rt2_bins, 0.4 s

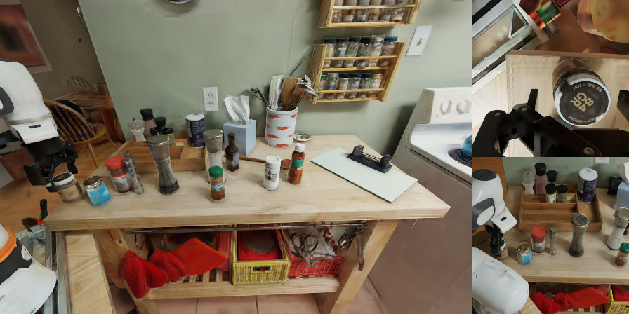R 133 226 67, -3 3 -100, 59 81 0, 88. Camera 244 -486 428, 54 67 -51, 77 -64 -2

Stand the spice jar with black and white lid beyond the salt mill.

0 128 128 128 128 129 127 157
